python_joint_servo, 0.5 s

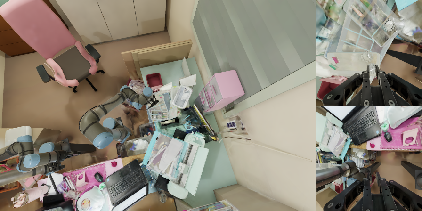R joints -3 -49 -121 -74 87 92, 165 23 347, 9 41 -91, -8 -90 -42, 22. L joints 26 -82 -123 -65 91 98, -59 693 147, 0 0 -100, 31 -95 0, 22. Camera 366 594 1547, -25 11 -96, 39 92 1
right.servo_j([-0.048, -0.856, -2.114, -1.299, 1.518, 1.599])
right.gripper.move(0.022)
left.servo_j([0.462, -1.424, -2.148, -1.126, 1.591, 1.716])
left.gripper.move(0.022)

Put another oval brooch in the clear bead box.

left.servo_j([0.408, -1.387, -2.096, -1.210, 1.588, 1.824])
left.gripper.move(0.010)
